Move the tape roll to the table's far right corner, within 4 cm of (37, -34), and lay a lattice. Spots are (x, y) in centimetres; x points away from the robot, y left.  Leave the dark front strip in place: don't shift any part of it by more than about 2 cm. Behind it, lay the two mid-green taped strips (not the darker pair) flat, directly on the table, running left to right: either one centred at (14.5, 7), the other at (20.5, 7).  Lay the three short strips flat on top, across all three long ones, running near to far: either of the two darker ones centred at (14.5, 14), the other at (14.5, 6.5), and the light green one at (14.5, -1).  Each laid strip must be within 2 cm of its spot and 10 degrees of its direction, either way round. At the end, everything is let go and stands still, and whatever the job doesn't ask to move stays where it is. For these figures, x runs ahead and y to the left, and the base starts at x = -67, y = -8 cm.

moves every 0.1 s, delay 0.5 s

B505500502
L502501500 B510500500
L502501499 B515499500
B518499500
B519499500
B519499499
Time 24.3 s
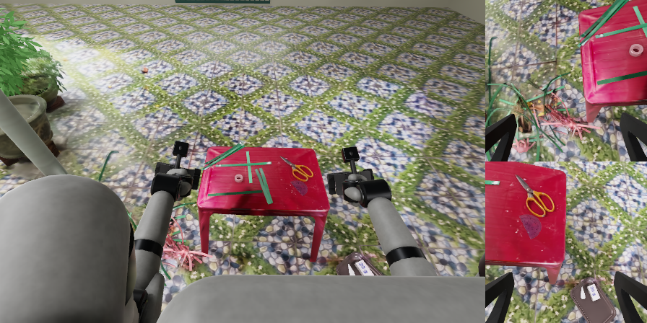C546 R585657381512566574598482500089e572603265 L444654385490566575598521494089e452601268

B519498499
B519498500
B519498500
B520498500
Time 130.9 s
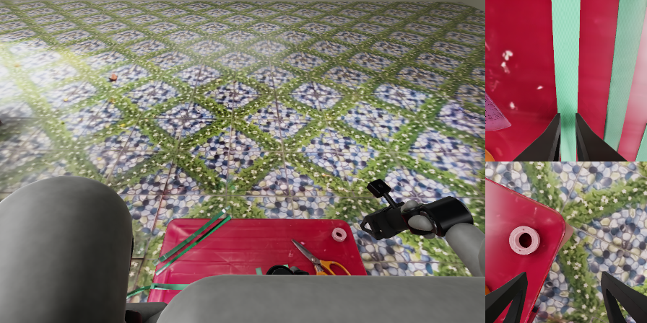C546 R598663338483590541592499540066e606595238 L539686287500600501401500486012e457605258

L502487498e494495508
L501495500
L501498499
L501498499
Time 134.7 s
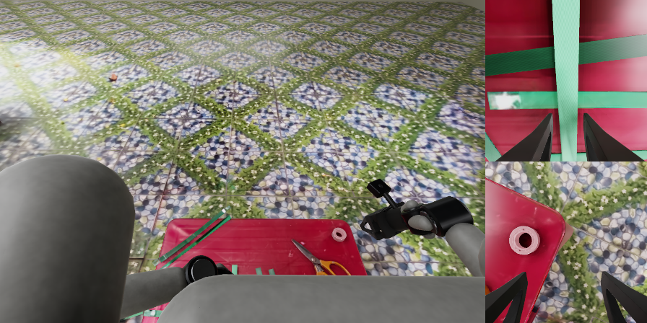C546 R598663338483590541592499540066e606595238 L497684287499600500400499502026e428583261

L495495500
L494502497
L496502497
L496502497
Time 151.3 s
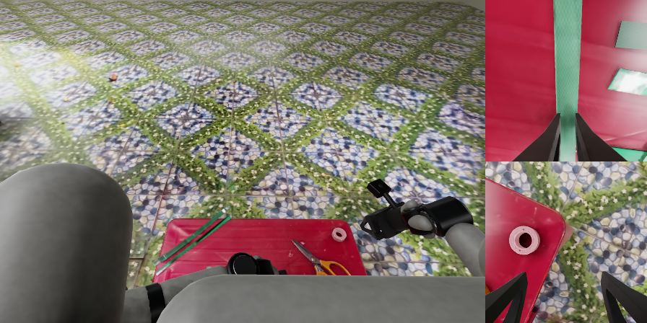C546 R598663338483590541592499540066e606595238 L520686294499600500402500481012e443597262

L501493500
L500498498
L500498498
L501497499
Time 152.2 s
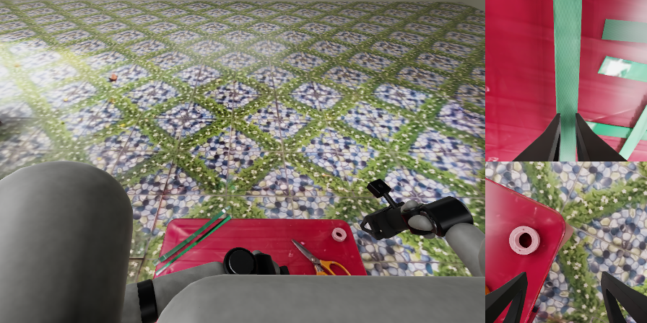C546 R598663338483590541592499540066e606595238 L519679293500600500402500481012e440594262

L471500500500504500500
L462502502500504500500
L463502502500503500500
L463500504501503499500
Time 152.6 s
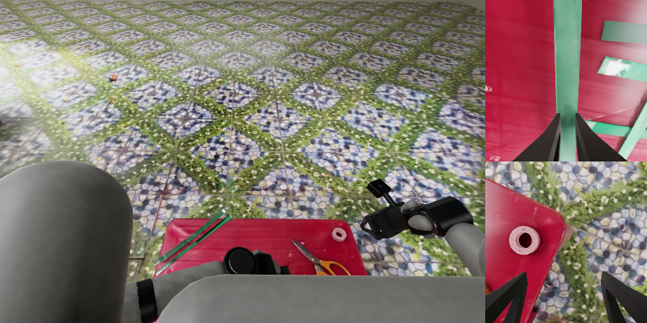C546 R598663338483590541592499540066e606595238 L520678293500600500402500481012e438593262

L465500503501504499500
L463501503501504500500
L464500503501504499500
L465500503500504499500
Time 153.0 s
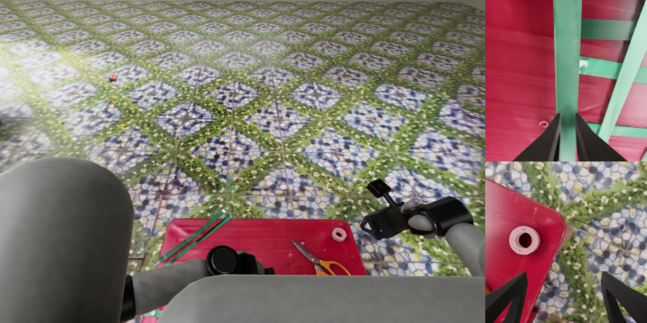C546 R598663338483590541592499540066e606595238 L507678293498600499401498485012e432587262

L463500503500504500500
L463500504501503500500
L463501503501503500500
L462501503501504500500
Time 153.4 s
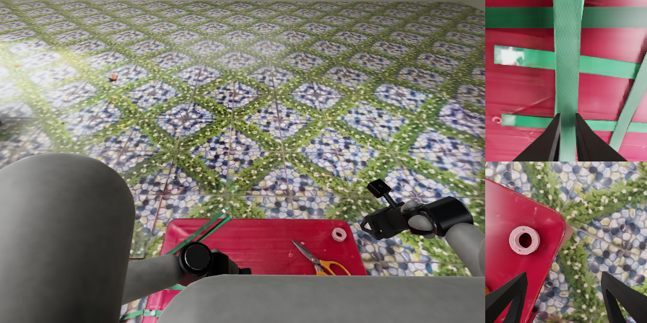C546 R598663338483590541592499540066e606595238 L494678293499600500400499490012e425579262

L461501504501504500500
L460502503500504501500
L466510502500504500500
L474516503
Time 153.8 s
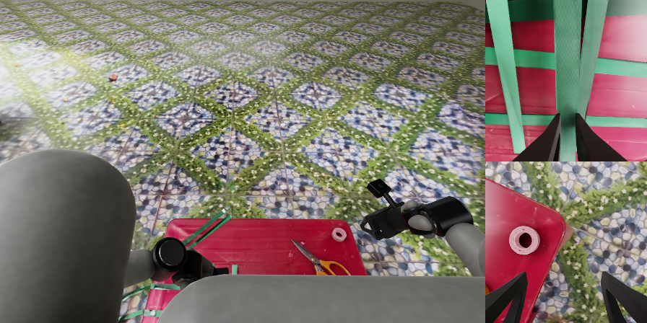C546 R598663338483590541592499540066e606595238 L479677293500600500400500495012e420570261

L484514501
L495515498
L501517498
L502514499
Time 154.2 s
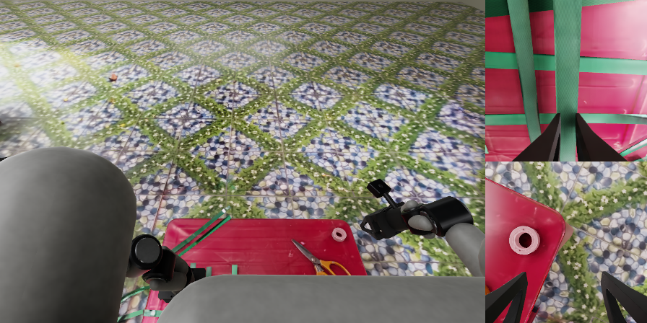C546 R598663338483590541592499540066e606595238 L465678294500600500400500501012e417564260

L504506500
L503503500
L501503501500501499514
L501503501500501499514
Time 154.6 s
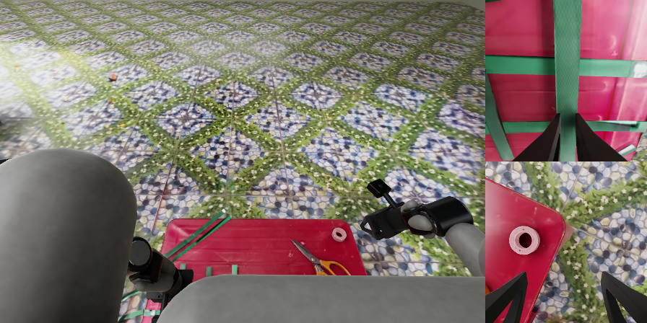C546 R598663338483590541592499540066e606595238 L459683295498600501400498501012e417565260

L501502501500501499510
L501502500
L501502499
L501502500
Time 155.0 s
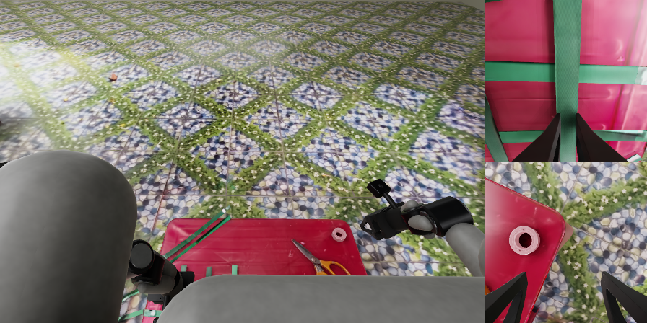C546 R598663338483590541592499540066e606595238 L460684295499600500400498501016e418567260

hold
L500489500
L500478500
L499482500
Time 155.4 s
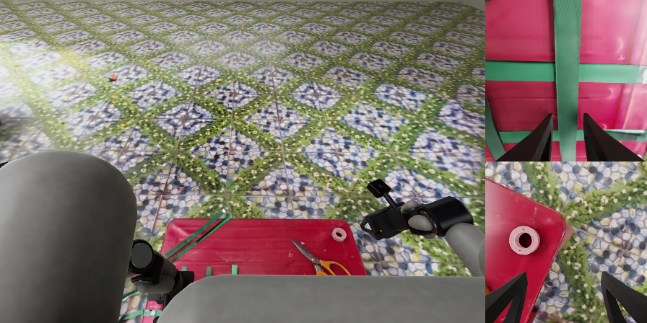C546 R598663338483590541592499540066e606595238 L460684295499600501400499502026e417566260

L494494501
L496500498
L497501497
L497501497
L498501498
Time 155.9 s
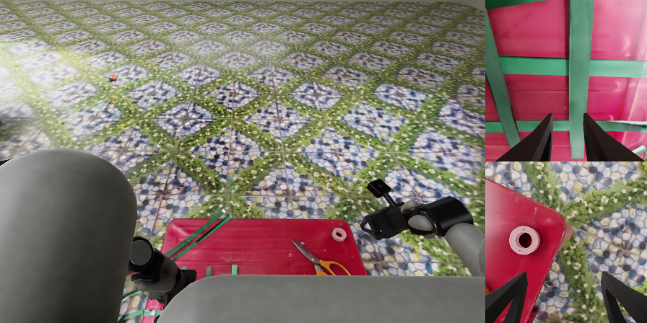C546 R598663338483590541592499540066e606595238 L462679296502600501400502503026e417564260

hold
hold
hold
L490497511500500500540
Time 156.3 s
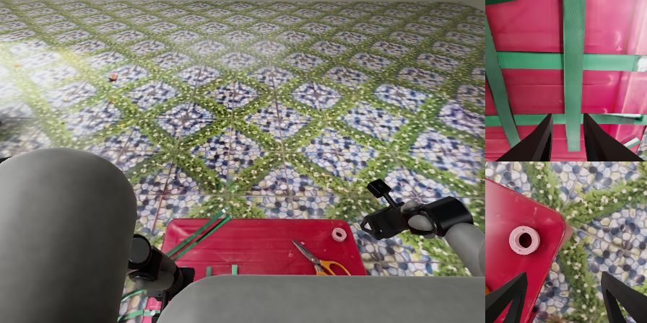C546 R598663338483590541592499540066e606595238 L461679295501600501400501503026e416563260

L479493521500500500540
L472491529501500501540
L472491530501499500527
L475492526500500499515
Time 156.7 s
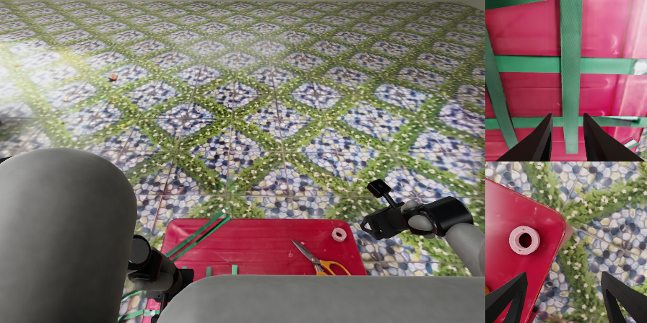C546 R598663338483590541592499540066e606595238 L461679295500600500400500503026e416562260

L476492526501500499505
L478488527
L480485526
L481485525
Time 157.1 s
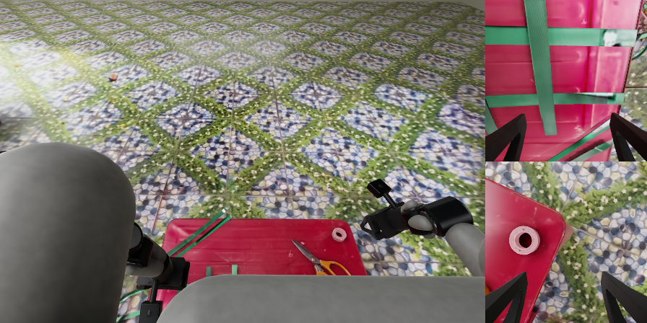C546 R598663338483590541592499540066e606595238 L451676303498600500400498503083e416560262

L488491517
L494477512
L495459510
L494467510
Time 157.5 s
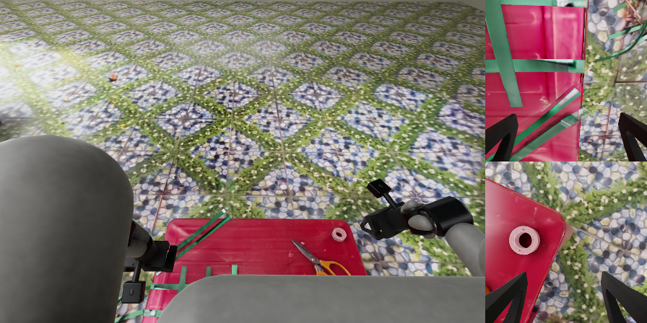C546 R598663338483590541592499540066e606595238 L441671312499600499400499502087e416557264

L492488507
L500502498
L503505497
L502504498
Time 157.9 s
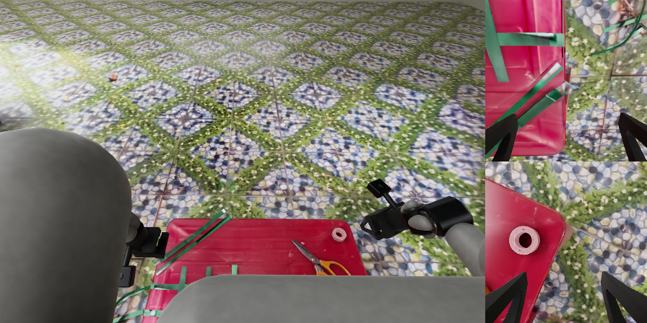C546 R598663338483590541592499540066e606595238 L439661317501600499400501503087e415553265

L503504498
L502503499
L501502499
hold
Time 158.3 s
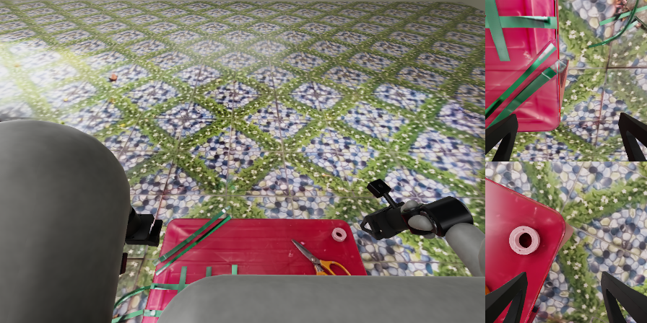C546 R598663338483590541592499540066e606595238 L436656320499600502400499502087e414548264

hold
hold
hold
hold
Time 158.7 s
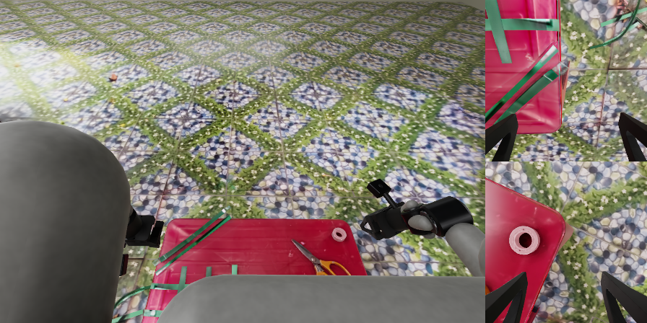C546 R598663338483590541592499540066e606595238 L436657319499600501400499502087e414549264

hold
hold
hold
hold
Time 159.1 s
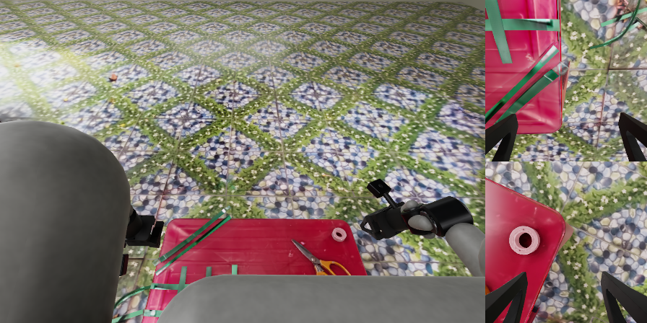C546 R598663338483590541592499540066e606595238 L436657319499600501400499503087e414549265

hold
hold
hold
hold
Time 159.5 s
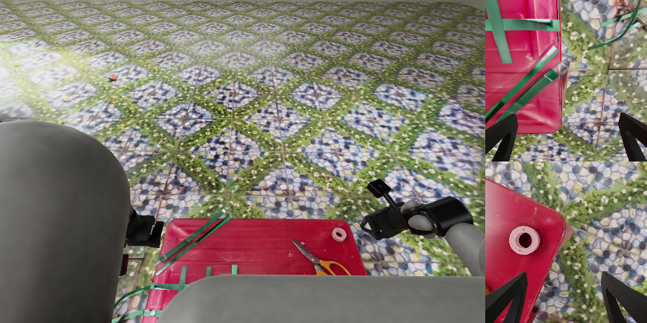C546 R598663338483590541592499540066e606595238 L436657319499600501400499503087e414549265

hold
hold
hold
hold
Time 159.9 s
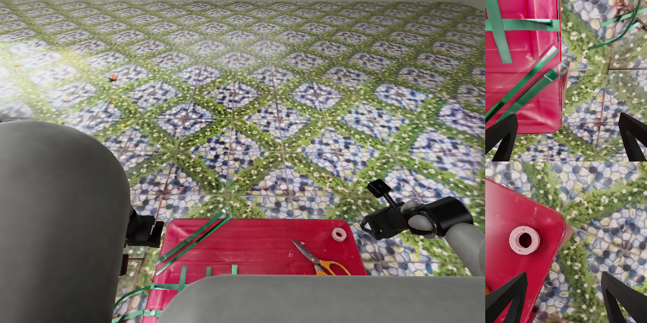C546 R598663338483590541592499540066e606595238 L436657319499600501400499503087e414549265

done
